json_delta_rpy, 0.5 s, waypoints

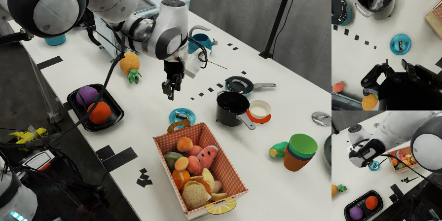R 617 -24 86, 3 -1 -100, -95 -30 -3, 51. Camera 56 -538 770, 50 49 -71, 70 -71 0

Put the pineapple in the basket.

{"arm": {"position": {"x": 15.0, "y": 194.5, "z": 26.3}, "rotation": {"roll": 0.2, "pitch": 1.9, "yaw": -31.4}, "grip": 0.85}}
